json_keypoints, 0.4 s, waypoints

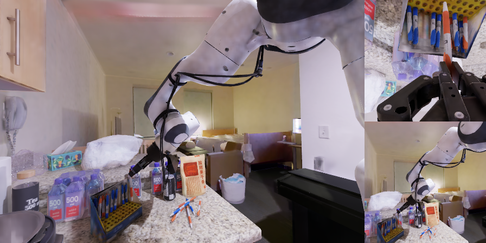R 667 67 212, 61 45 -65, -61 79 -2, 12. Camera 113 326 417, 70 -71 1, -71 -70 -2
{"arm": {"points": [594.0, 12.9, 289.8, 676.8, 54.8, 212.1, 657.5, 79.7, 211.4]}}

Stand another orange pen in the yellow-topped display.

{"arm": {"points": [638.1, 15.9, 260.7, 723.7, 64.1, 191.1, 712.1, 80.4, 191.0]}}
